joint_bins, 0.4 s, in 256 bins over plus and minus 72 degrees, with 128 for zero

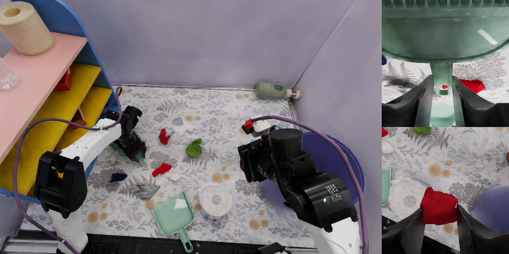R joints 20 68 87 -66 -4 -5, 255 -205 303, 62 28 -74, 43 -90 2, 38. L joints -16 120 93 -63 1 -60, 354 168 50, -1 0 -100, 70 -72 -1, 20. Camera 48 -37 864, 49 0 -87, 2 -100 2

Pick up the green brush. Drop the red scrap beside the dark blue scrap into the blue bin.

82 127 132 127 127 127 0 128 133 120 138 128 128 0
